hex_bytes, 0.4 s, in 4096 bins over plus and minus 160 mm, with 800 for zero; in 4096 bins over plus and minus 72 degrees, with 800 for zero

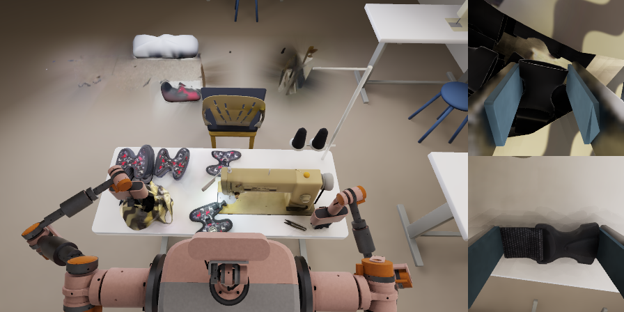R 413 1258 425, 0 100 0, 99 0 16, 66. L -453 1225 523, 0 100 0, -100 0 -7, 31. Camera 1276, 0 84 54, 100 -1 0

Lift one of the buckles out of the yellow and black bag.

8058058048058028069AE800800800800800800FFF
